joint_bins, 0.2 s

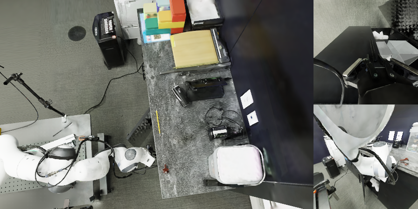R joints -16 71 13 -80 -44 172 26, 757 -11 -146, 39 2 -92, -4 100 0, 35. Camera 768 -132 1427, 3 30 -95, 100 -10 0

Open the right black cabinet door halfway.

126 128 130 128 128 127 126 88
